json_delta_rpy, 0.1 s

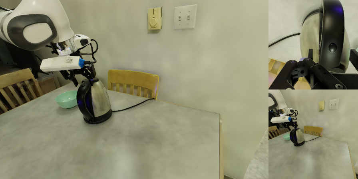R 641 10 225, 26 12 -96, -43 90 -1, 70. Camera 279 -473 460, 76 46 -45, 48 -87 -8

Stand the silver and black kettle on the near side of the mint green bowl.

{"arm": {"grip": 0.80}}
